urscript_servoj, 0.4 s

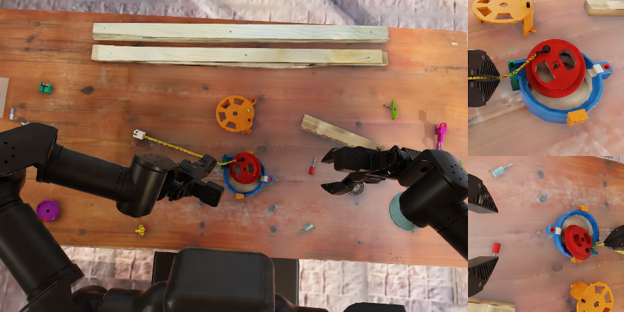R joints -70 -92 77 -133 -34 34 61, 340 -253 125, 0 42 -91, 100 0 0, 59. L joints -104 44 -127 -141 43 56 9, 368 61 32, 48 -32 -82, -78 28 -57, 2. Camera 141 -22 1122, 22 2 -97, 7 -100 0
servoj([-1.2296, -1.5977, 1.3401, -2.3146, -0.5892, 0.5849, 1.0635]) # right
rq_move(115) # right
servoj([-1.8065, 0.7623, -2.2100, -2.4605, 0.7556, 0.9847, 0.1594]) # left
rq_move(249) # left

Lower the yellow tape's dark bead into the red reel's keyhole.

rq_move(112) # right
servoj([-1.8073, 0.7626, -2.2064, -2.4649, 0.7607, 0.9870, 0.1620]) # left
rq_move(255) # left
